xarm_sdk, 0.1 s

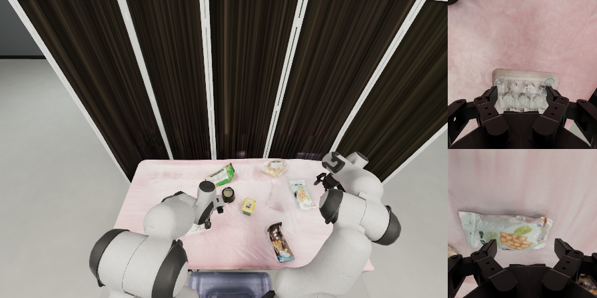R 549 -538 118, -3 34 -94, -100 -10 0, 85. L 372 143 112, -3 10 -99, -95 -30 0, 72. Camera -67 40 1153, 68 0 -73, 0 -100 0
right.set_servo_cartesian([548.6, -538.4, 117.7, -179.9, 19.8, -84.2])
right.set_gripper_position(849)
left.set_servo_cartesian([372.2, 143.3, 112.3, 180.0, 6.0, -72.6])
left.set_gripper_position(718)

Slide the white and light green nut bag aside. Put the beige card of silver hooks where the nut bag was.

right.set_servo_cartesian([551.8, -540.0, 116.7, -180.0, 20.2, -84.3])
left.set_servo_cartesian([372.3, 143.3, 112.4, 180.0, 6.0, -72.6])
left.set_gripper_position(580)
